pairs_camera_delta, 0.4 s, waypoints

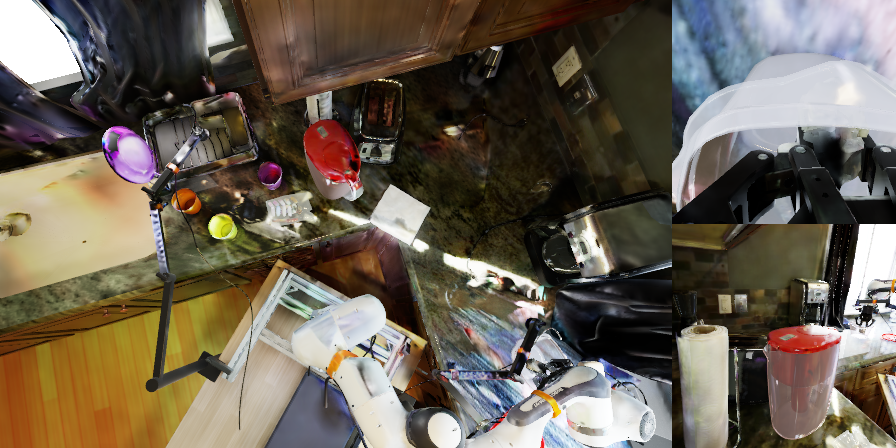R 615 443 1250, -26 -4 96, -75 63 -18, 29. Camera 1354, 1 -20 -98

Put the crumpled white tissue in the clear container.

position x=+0 y=-5 z=+6 rotation rx=+1.3 ry=+1.7 rz=+0.2 grip=+19
